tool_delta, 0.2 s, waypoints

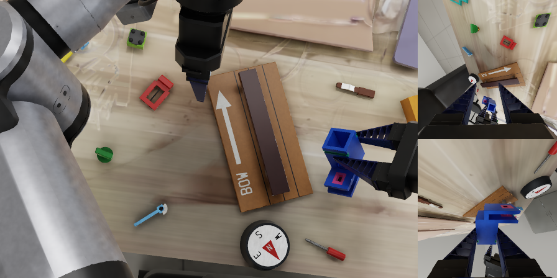R 301 743 111, -68 70 22, -48 -20 -85, 40. L 72 668 192, 1 91 -42, 24 41 88, 54. Camera 847, 12 98 16, 99 -12 0

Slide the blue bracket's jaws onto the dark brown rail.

R497498500500499500460 L445507504511485465499
